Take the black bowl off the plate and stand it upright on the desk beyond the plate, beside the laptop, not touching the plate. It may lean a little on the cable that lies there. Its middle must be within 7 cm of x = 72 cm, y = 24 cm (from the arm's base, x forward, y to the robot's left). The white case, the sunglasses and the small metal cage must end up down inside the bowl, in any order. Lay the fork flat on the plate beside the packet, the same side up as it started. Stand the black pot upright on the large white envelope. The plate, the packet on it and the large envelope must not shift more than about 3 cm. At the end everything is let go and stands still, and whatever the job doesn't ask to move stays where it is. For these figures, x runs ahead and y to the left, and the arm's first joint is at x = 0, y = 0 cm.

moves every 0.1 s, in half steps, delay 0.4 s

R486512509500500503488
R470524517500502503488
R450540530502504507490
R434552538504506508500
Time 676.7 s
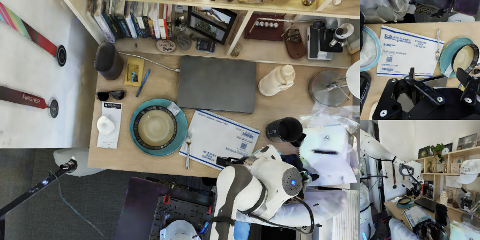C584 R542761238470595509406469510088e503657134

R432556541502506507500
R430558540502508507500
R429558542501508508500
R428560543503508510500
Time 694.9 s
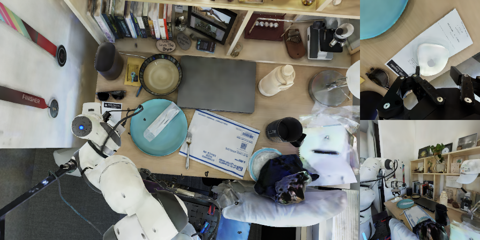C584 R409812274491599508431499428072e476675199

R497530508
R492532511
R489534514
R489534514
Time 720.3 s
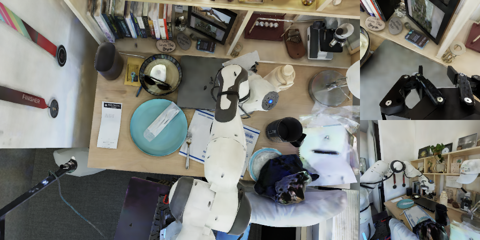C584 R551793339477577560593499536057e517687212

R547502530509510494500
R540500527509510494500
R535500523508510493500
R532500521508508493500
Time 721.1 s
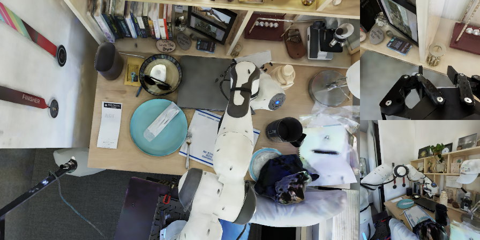C584 R561797347480571568597503525057e523696216

R526494509505506494500
R521490506503506492500
R519488504503504492500
R518486503503504492500
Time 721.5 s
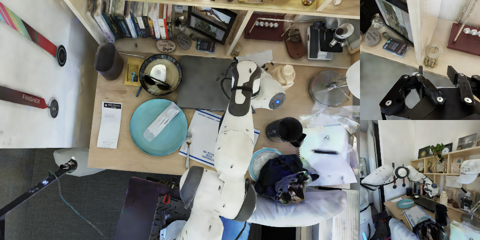C584 R563799349481570569597503523057e523699217

R519488502503504492500
R514490501502502494500
R508494499
R504496498
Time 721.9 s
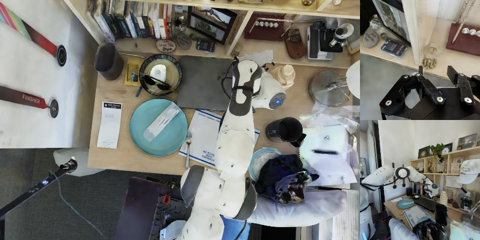C584 R564799350482570569597503522057e524700218

R502496497
R500498497
R500498497
R498498496
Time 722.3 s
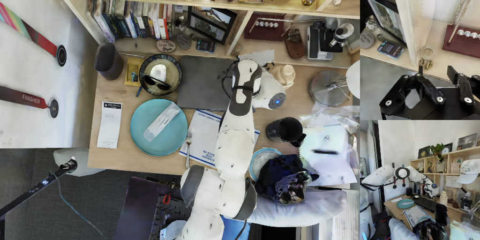C584 R566798351484569570598501521057e524700218

R498498496
R498498496
R498498496
R498498496
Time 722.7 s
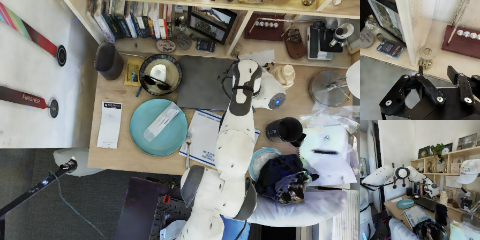C584 R566798350485569571598500521057e524700218

R498498496
R498498496
R498498496
R498500496
R498500496
R498502496
R497502498
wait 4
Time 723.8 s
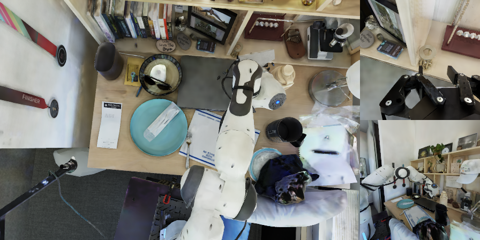C584 R566798350485569571598500521057e524700218

R498512513504500501500
R494526525512500501500
R493540540513500502500
R499556552512502501500
R510548547508504499500
R515544556507504498500
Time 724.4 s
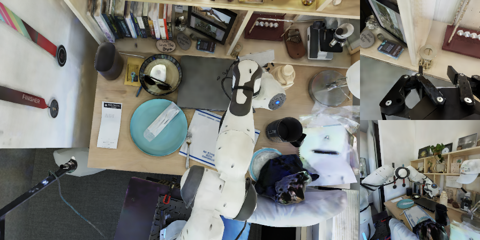C584 R565798350484569571598501521057e524700218

R517538560505504496500
R517532560505504496500
R516528552
R514528548
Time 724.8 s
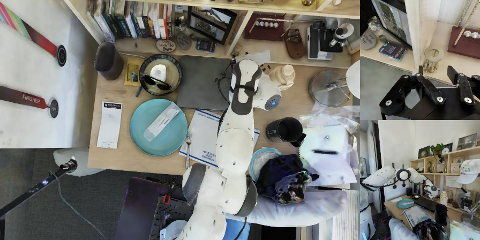C584 R562803353482566573597502523057e525704219

R512526544
R512526541
R510526540
R509526539
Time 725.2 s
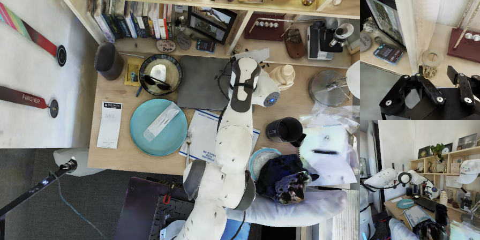C584 R563805358482564575597501523057e526710222

R510528537
R508526533
R508524526
R507520520
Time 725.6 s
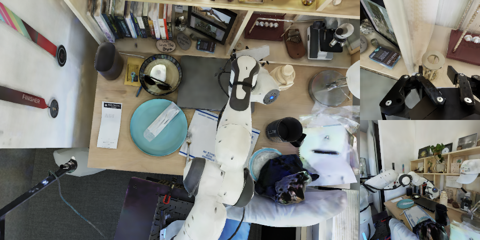C584 R564807362482563576598501522057e526715223

R507518518
R506518515
R506518515
R505514514
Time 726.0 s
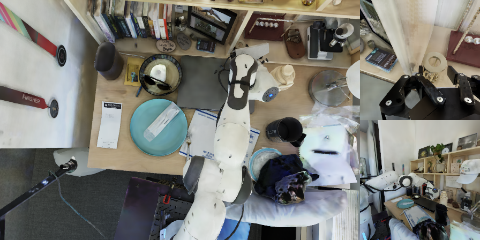C584 R564808364483563576598500522057e526718224

R503506512
R503498510
R502492507
R502492501
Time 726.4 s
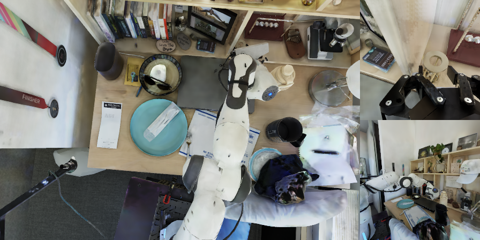C584 R564810365484564575598500521057e525720225

R501492498
R501494498
R501494498
R501494498500500500460
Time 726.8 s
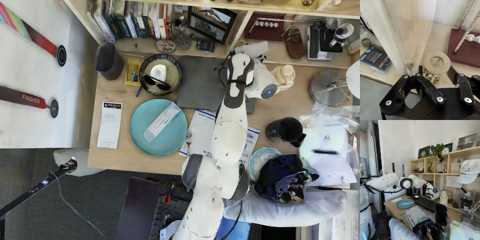C584 R564811366484564575598500521057e525723226

R501494498500500500460
R502492497500502500460
R504490501503504500460
R500494500500504500460
